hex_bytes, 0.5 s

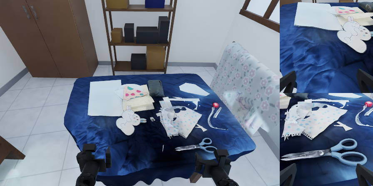R 307 638 281, -1 39 92, 100 3 -1, 89. L -186 608 295, 0 34 94, 100 -1 0, 89. Base. Camera 715, 0 67 74, 100 0 0

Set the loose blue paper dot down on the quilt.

80080080080080080002080080080080080080003493C800800
